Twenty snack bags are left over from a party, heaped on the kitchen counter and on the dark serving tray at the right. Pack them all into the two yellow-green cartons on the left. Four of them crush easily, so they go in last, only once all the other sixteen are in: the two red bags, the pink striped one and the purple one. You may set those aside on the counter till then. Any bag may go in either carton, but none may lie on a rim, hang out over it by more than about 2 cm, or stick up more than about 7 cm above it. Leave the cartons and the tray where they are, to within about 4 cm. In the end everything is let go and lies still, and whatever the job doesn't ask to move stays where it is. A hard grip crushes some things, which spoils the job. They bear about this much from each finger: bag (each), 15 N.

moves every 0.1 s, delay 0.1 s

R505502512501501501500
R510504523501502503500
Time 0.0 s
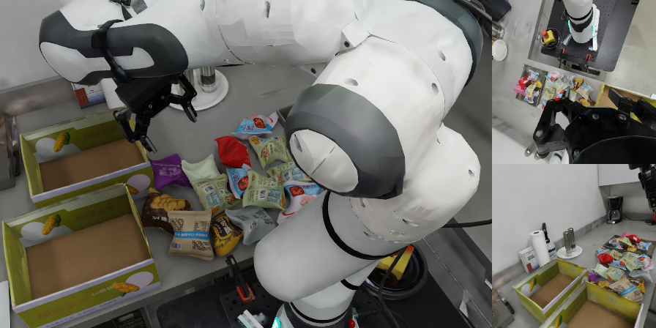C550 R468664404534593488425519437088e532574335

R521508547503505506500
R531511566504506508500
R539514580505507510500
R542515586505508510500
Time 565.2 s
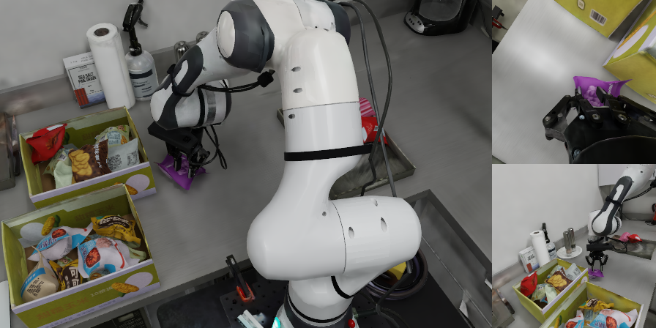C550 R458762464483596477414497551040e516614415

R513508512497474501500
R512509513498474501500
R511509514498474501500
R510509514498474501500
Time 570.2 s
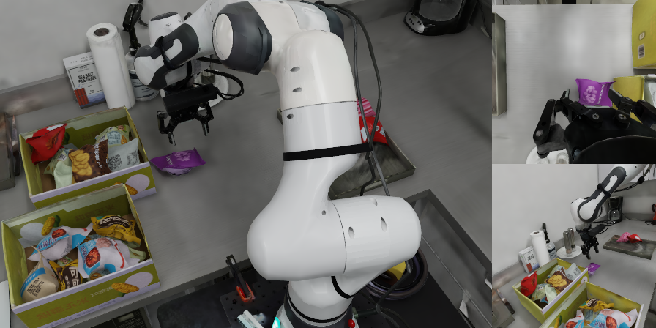C550 R463746477511595471407500463087e514616415

R500501502
R500501502
R500501502
R500501502
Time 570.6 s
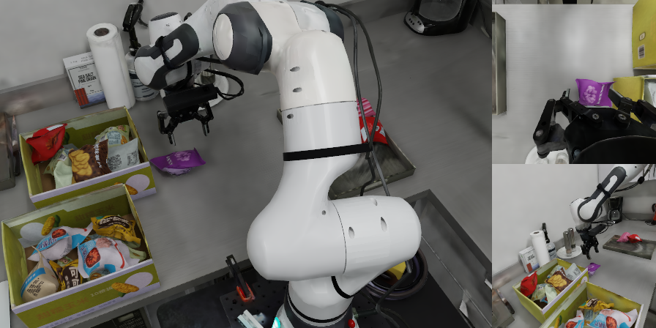C550 R463746477511595471407500462087e514616415

R499501502
R499501502
R499501502
R499501502
R499501502
R499501502
R499501502
R499503500504494500470
R498504498507489499470
R498507493515478498473
R499508488521470496483
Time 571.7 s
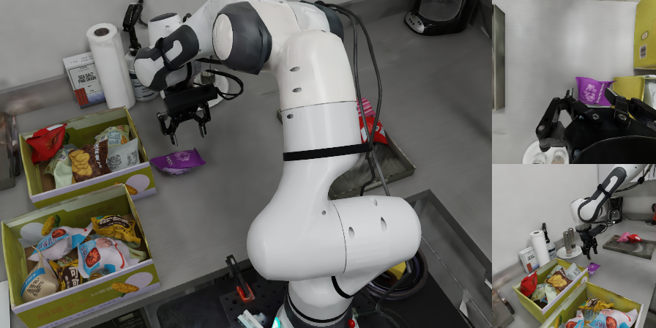C550 R462747479512596475410500457070e514616415

R500506482526463495492
R501503477528460495500
R503500475529459495500
R503499473529460496500
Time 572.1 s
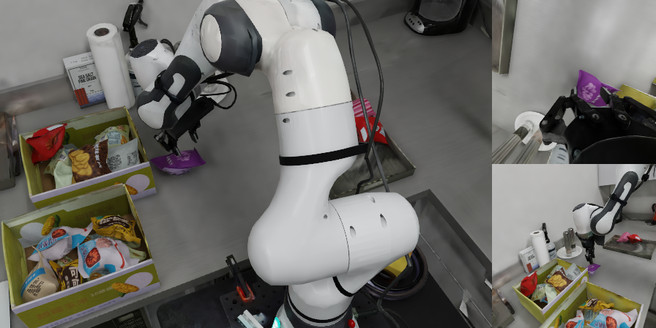C550 R459752478519598506432518429057e509610410

R502498473527462497500
R501496475518473499500
R498496478515476499500
R497495483512481500500
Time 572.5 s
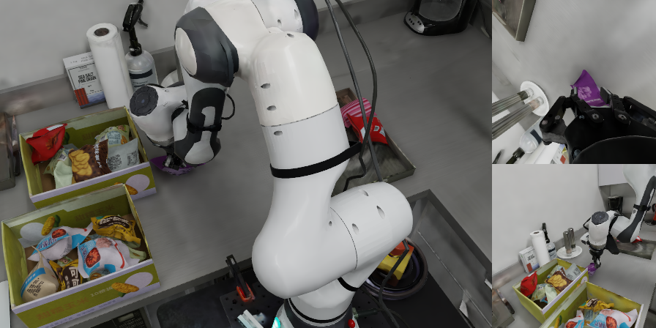C550 R460754473515591538464541416057e501605403

R496497484514480500500
R496499484512482501500
R496501482514478500500
R495500484512481501500
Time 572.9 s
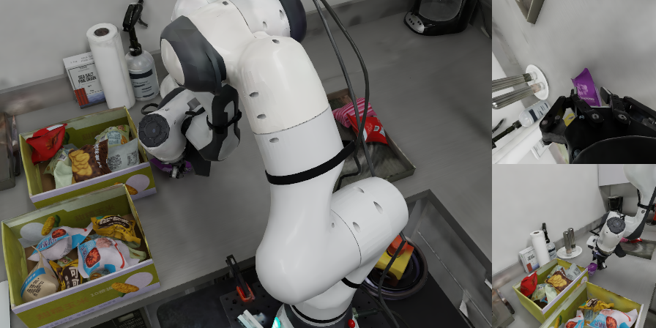C550 R459754470506584553483553417057e497604399

R495501484516477500500
R493502484520473500500
R491502482519474501500
R490501481516477502500
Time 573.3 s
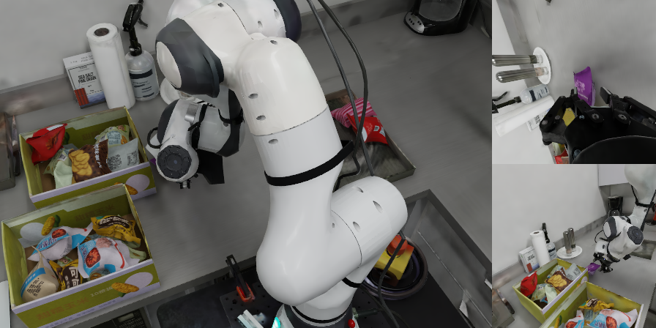C550 R459755468493574567506567426057e495604398

R491499485509486503500
R492498488505492503500
R493498491502496503500
R493497492501497504500
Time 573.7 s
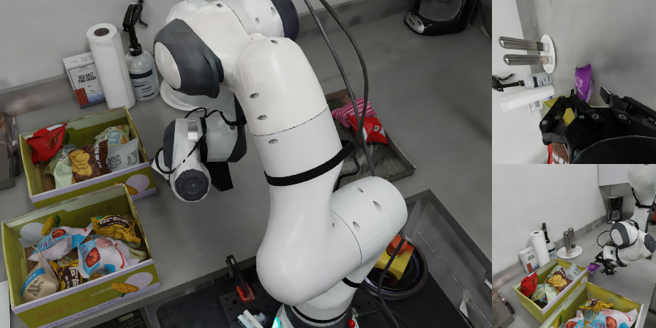C550 R459756466484568572517574435057e494604398

R493498491500498504500
R494498491500498504500
R495498492500499503500
R498497495
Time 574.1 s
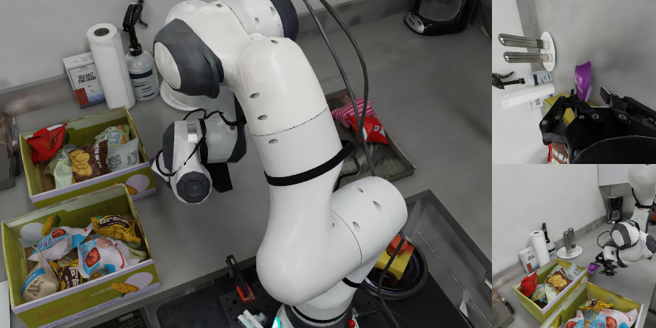C550 R457756465482567572517574435057e494604398

R499497498
R500497500
R501498501
hold
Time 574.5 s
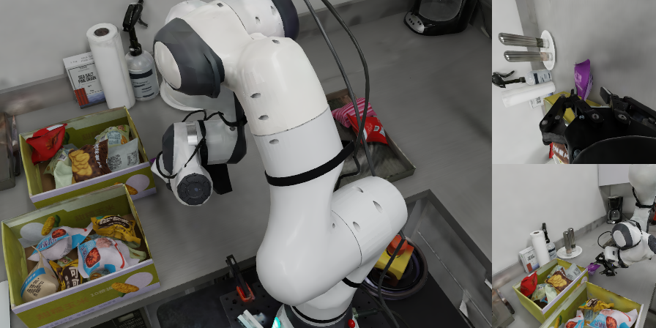C550 R457756464481567572516575435057e495604397

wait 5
R500503503
R500505505
R499507507
R498509508
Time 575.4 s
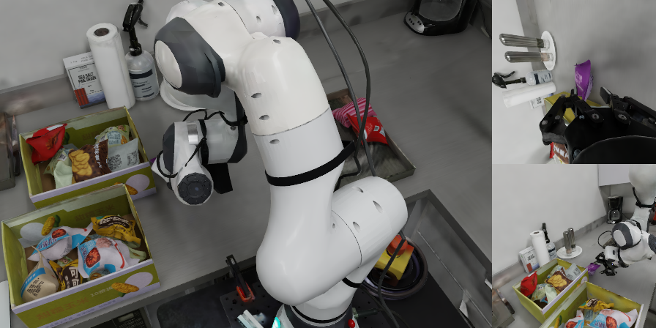C550 R457755464481566572515575435057e495603397

R496511510499499499500
R495514511
R495516511
R496518510
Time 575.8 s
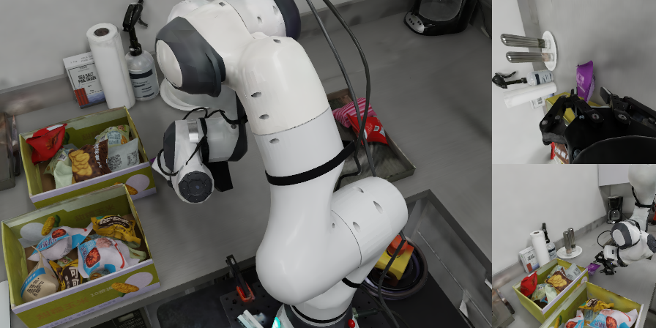C550 R457755466480566573515575436057e495604398

R496518510498499498500
R496517508498499498500e500515514
R496517508498499499500e501515514
R496517509498498498500
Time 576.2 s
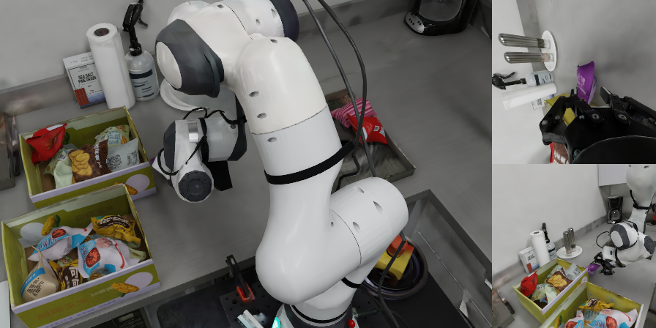C550 R457757468480566573515575436057e495606400

R495518510498498498500
R494518509498498498500
R493519508498498498500
R493519508498498498500
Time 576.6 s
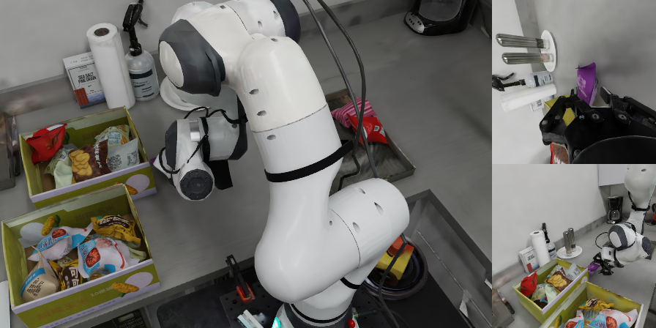C550 R457759471480566573515576436057e495608402

R494519508498498497500
R494519508497499497500
R494519508497499497500
R494519509497498497500e502518514
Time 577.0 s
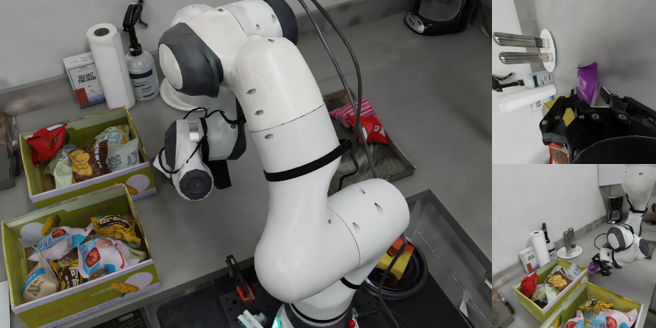C550 R456761473480565573515576436057e495610403

R495519509498498497500e503518515
R496519508497499497500
R496519508497499497500
R495519508498498497500
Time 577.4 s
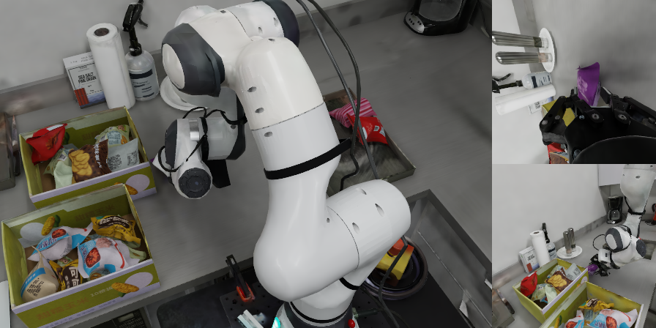C550 R455763475480565573514576436057e496613405

R494520507498498497500
R494519506497498498500
R495517504497498498500
R496514502497498498500
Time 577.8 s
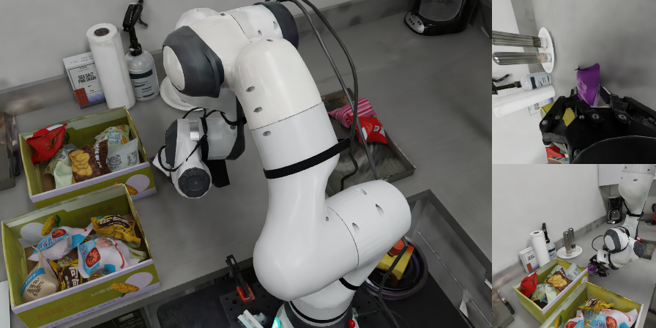C550 R455765477480565573514576436057e495615407

R496513501497498497500
R496512500497498497500
R496511500498498497500
R497510500
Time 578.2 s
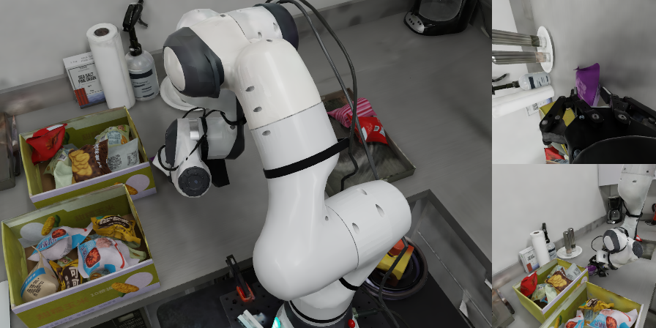C550 R454766477480566572516575436057e495616407

R499508500
R500505500
hold
hold
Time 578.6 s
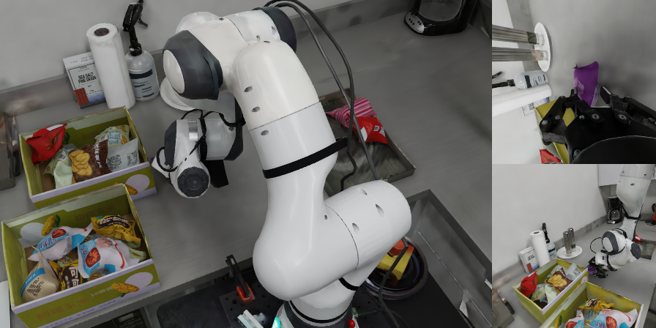C550 R453768478480567571518574435057e495618408

hold
hold
hold
hold
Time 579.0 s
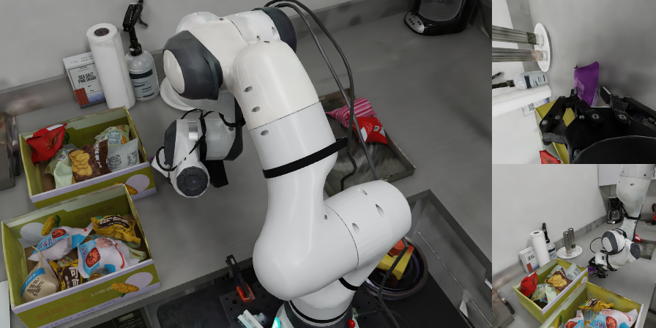C550 R453768478480567571518574435057e495618408

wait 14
R500498500
hold
hold
R500498500500500500494
R500499500500500500494
hold
hold
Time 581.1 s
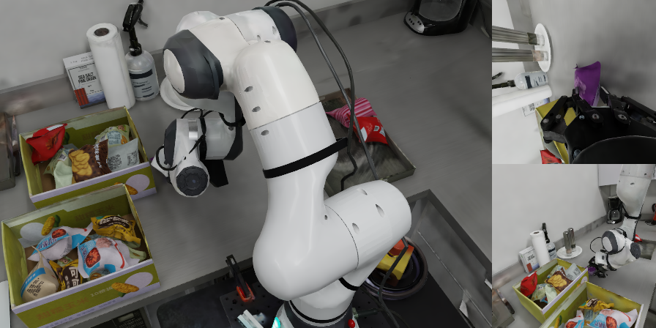C550 R453768478480567571517574435051e495618408

hold
hold
R500501500500500500506
R500501500500500500506
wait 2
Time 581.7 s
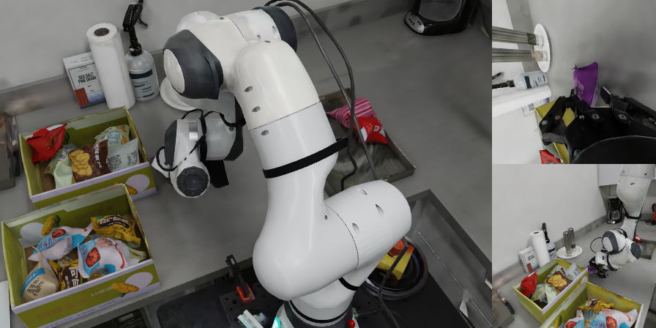C550 R454768477481568571518574435057e495617408

R499500502500500501493
R499500502500500501493
R499500502500500501495
R500502500
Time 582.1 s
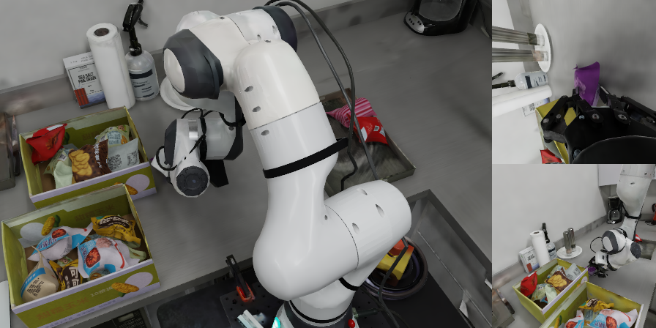C550 R454767478481567571517574435050e495617408

R500502500
R500502500
R500502500
R499502500
R499502500
R499502499
R499502499
R499502499
R499502499
R499502499
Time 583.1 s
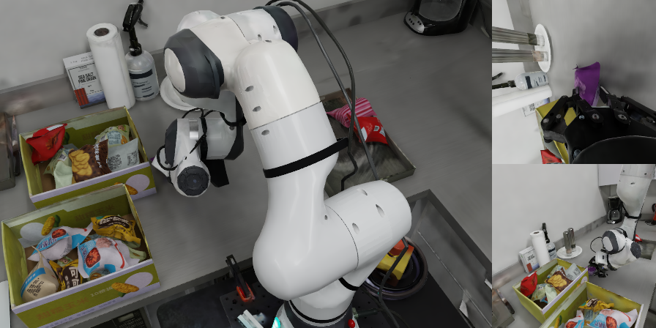C550 R454768478480567571517574435050e495617408

R499502499
R499502500
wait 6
R500501500500500499505
R500501500500500499505
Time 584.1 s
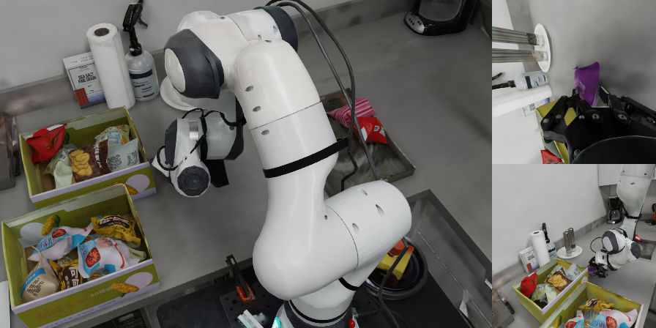C550 R454768478480567571517574435051e495617408

hold
hold
R500499500500500500494
R500499500500500500494
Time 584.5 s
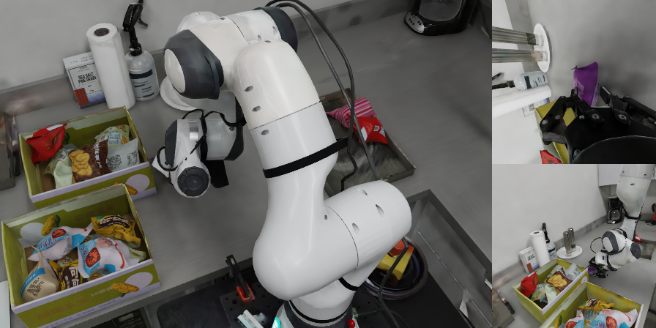C550 R454768478480567571517574435055e495618409

hold
R501502498
R501502498
R501502498
R500502498
R500502498
R501502498
R501502498
R501501498500500499506
R501501498500500499506
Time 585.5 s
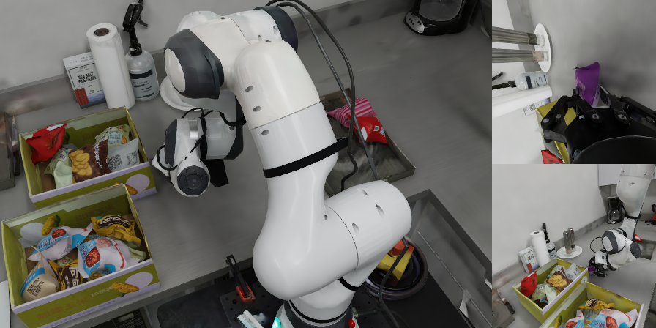C550 R453768478480567571517574435050e495618408

R500501498
hold
R500498499500500499493
R500499499500500499493
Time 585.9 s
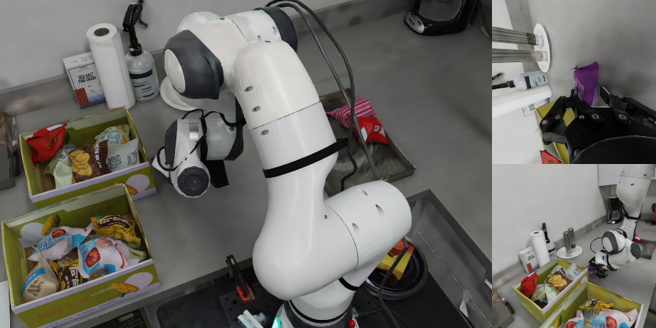C550 R454768478480567571517574435055e495618409

R500499499500500499495
R501501497
R501501497
R501501497
R501501497
R501501497
R501501497
R501501497
R501501497499500499506
R501501497499500499506
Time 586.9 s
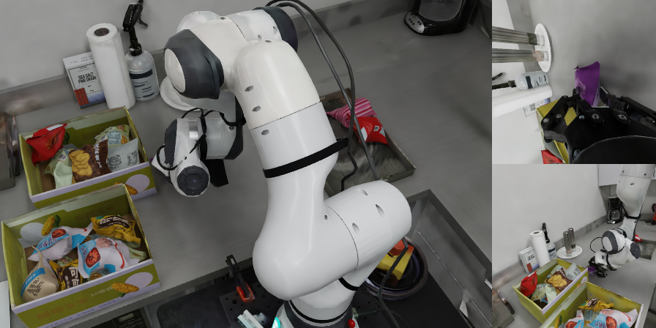C550 R453768478480567572517574435049e495618408

R501501497499500499506
hold
R500499500500500499494
R500499500500500499494
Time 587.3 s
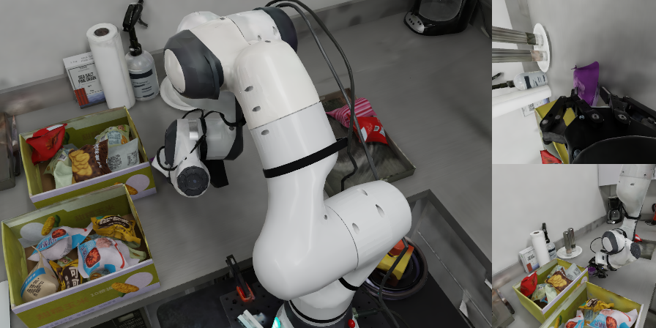C550 R453768478480568571517574435054e495618409

R501499499500500499495
R501501498
R501501498
R501501498
R501501497
R501501497
R501501497
R501501497
R501501497500499499506
R501501497500499499506
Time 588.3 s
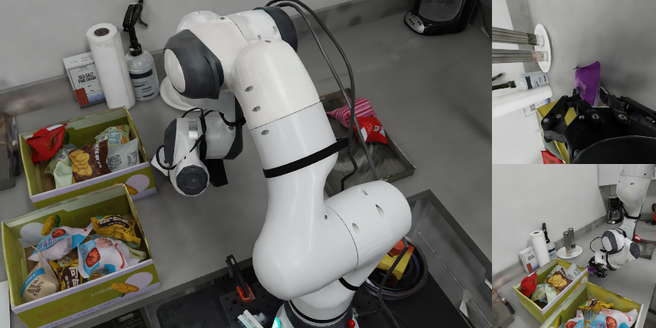C550 R453768478480567571516574435049e495618408

R501501497500499499505
hold
R502499500500500500494
R502499500500500500494
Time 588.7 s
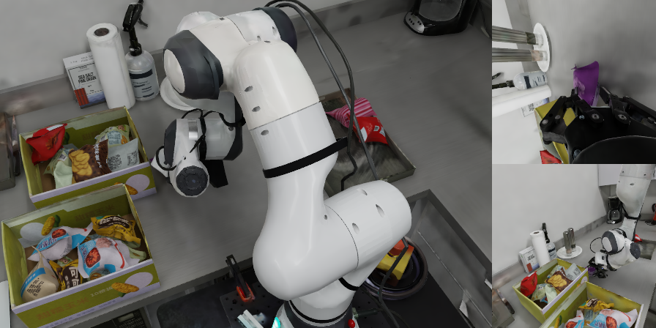C550 R453768478480568571517574434055e495618408

R502499500500500500493
R502501498
R502501498
R502501498
R502501498
R502501498
R502501498
R502501498
R502501498500500500506
R502501498500500500506
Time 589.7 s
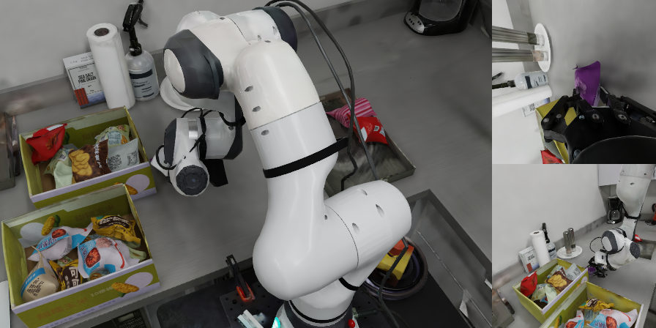C550 R453768478480567571517574435049e495618408

R501501498
hold
R500499502501500500493
R500499502501500500493
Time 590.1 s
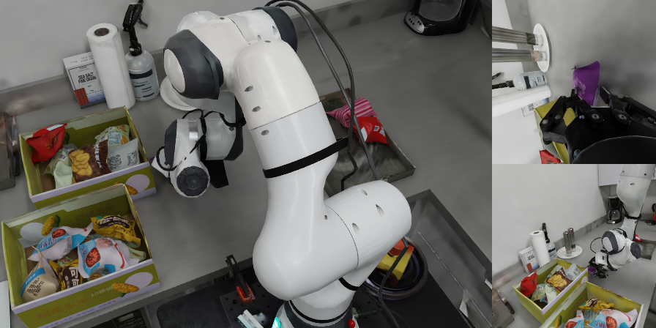C550 R454768477481568571517573434054e495618408

R500500501500500500495
R501502500
R501502500
R501502500
R501502500
R501502500
R501502500
R501502500
R501502500500500500506
R501502500500500500506
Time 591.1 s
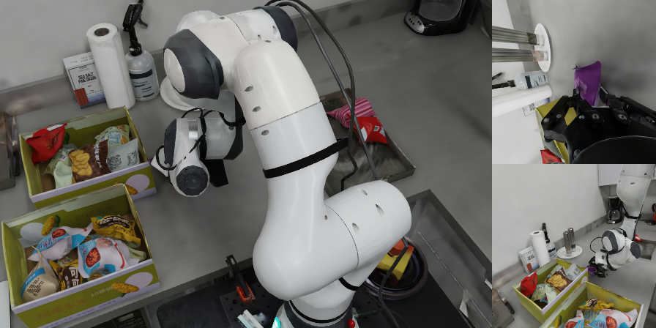C550 R453768478480567571517574435048e495617408

hold
R499499502
R499500502500500500494
R499500502500500500494
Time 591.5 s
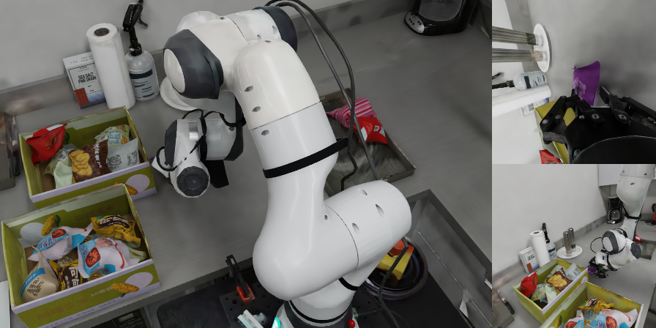C550 R454768477481568571517574435053e495617408

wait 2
R500502500
R500502500
R500502500
R500502500
R500502500
R500502500
R500502500500500500505
R500502500500500500505
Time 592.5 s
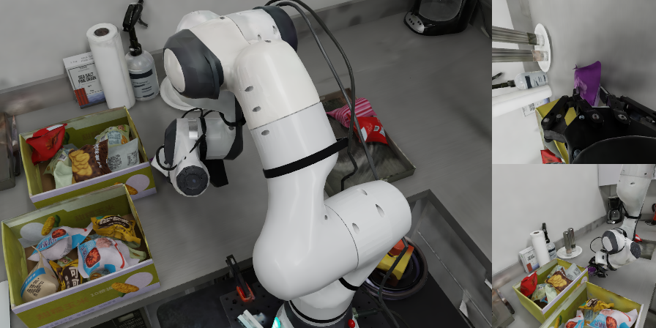C550 R453768478480567571517574435048e495617408

hold
hold
R499500501500500500494
R499500501500500500494
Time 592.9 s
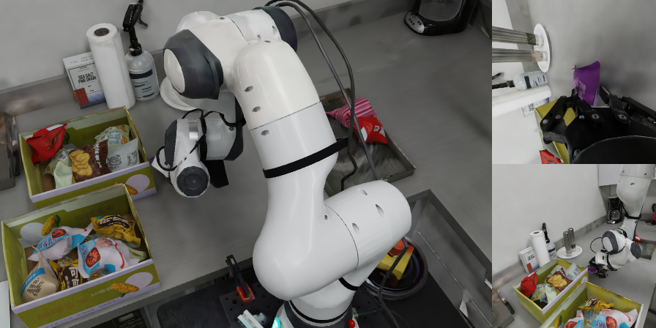C550 R454768477481568571517574435052e495618408

hold
R501502499
R501502499
R501502499
R501502499
R501502499
R501502499
R501502499
R501502499500500500506
R501502499500500500506
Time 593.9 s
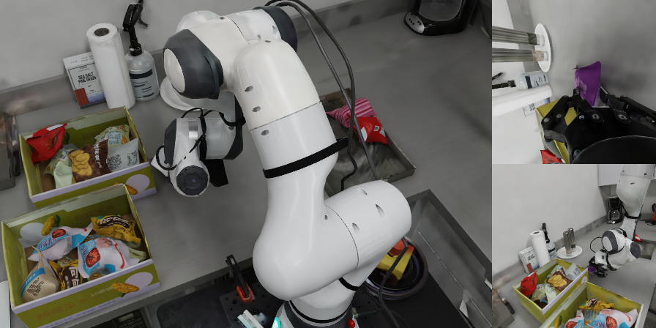C550 R453768478480567571517574435048e495617408

R500502499
hold
R499499500500500500493
R499499500500500500493
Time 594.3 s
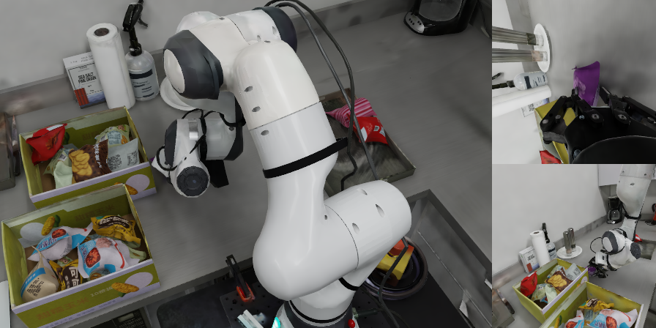C550 R454768478481568571517574435052e495618408

R500500499500500500495
R501502498
R501502498
R501502498
R501502498
R501502498
R501502498
R501502498
R500501499500500500506
R500500500500500500506
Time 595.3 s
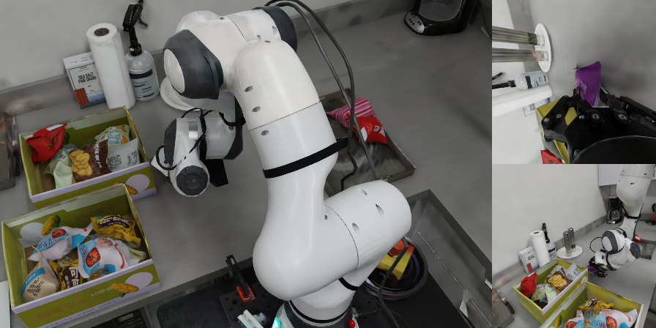C550 R453768478480567571517574435047e495618408

R500500500500500500505
R499498502
R499498502500500500494
R499498502500500500494
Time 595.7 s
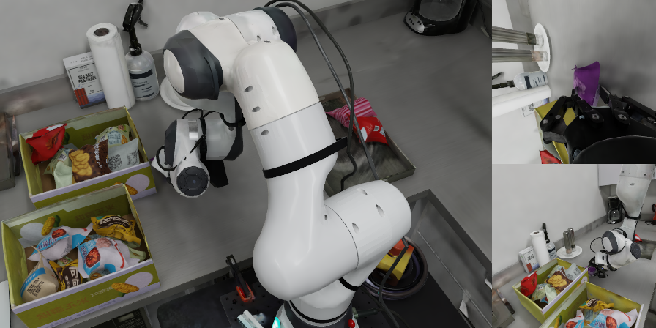C550 R454768478481567571517574435053e495618408

R499498502500500500493
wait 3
R500500499
R500499499
R500496499
R500494499
R500489499
R500484499
R500473499
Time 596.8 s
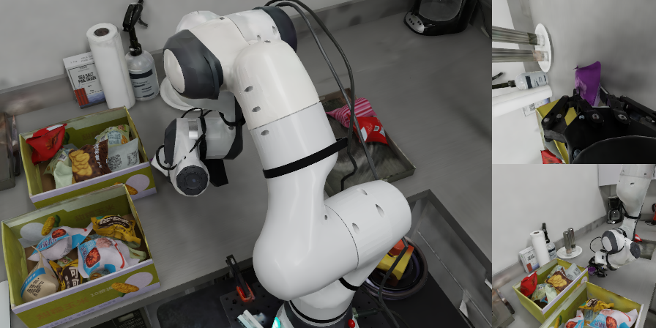C550 R453767478480567571517574435047e495617408

R500462499e515471489
R500446500e519460483
R500433501
R501420501
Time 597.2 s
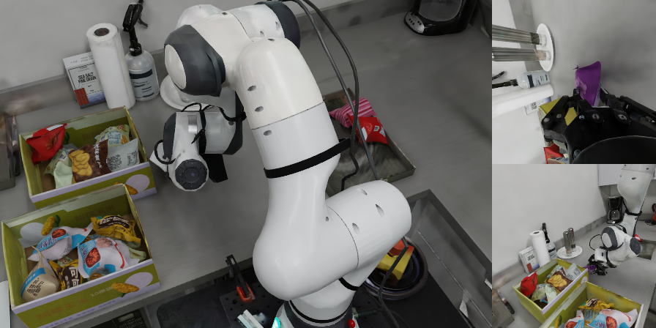C550 R453762478480568570518573434047e497613406

R502412501
R504419500
R506430499
R508451498
